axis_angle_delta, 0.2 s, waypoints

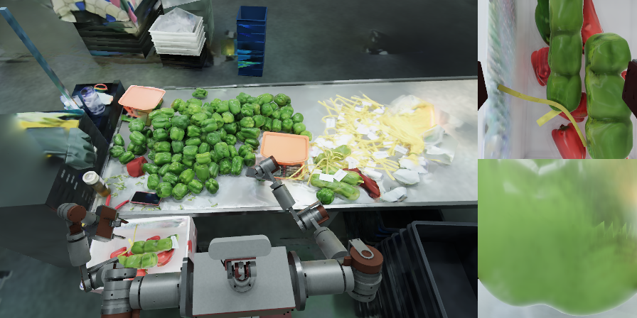R 634 -152 53, 42 -12 -90, -30 -95 -2, 64. L 335 572 139, 1 -44 -90, -100 0 -1, 72. Camera -134 -2 1368, 57 -2 -82, -7 -100 -3

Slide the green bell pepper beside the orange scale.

right position: -0.2 -0.4 -0.1; rotation: -0.15 0.49 -0.86 0.8; gripper: 2.4
left position: 0.0 0.0 0.0; gripper: 7.1
